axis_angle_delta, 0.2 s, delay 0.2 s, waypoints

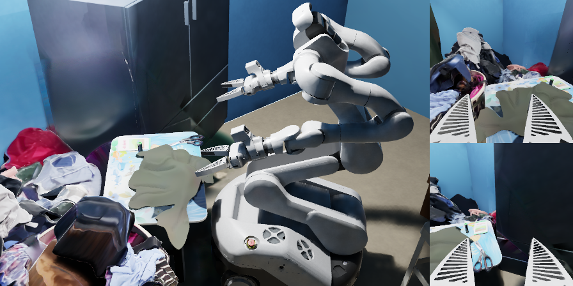R 338 -263 226, 93 -2 -37, -2 -100 0, 119. L 341 272 230, 93 3 -37, 2 -100 -3, 119. Base. Camera 98 1636 1263, 12 -82 -56, -99 -14 0

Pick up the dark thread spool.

left gripper: 11.9
base: 2.0 -2.2 0.0
